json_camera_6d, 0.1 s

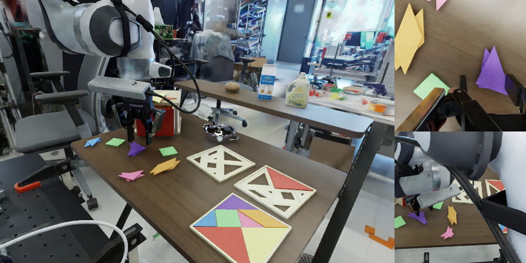R -157 22 619, -6 92 39, -95 -17 26, 53. Camera 318, 4 -91 -41
{"arm": {"position": [-0.157, 0.022, 0.619], "rotation": [-0.302, 0.354, -0.885, -0.952, -0.168, 0.257], "gripper": 0.053}}

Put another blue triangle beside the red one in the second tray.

{"arm": {"position": [-0.240, 0.003, 0.631], "rotation": [-0.177, 0.393, -0.903, -0.984, -0.103, 0.148], "gripper": 0.054}}
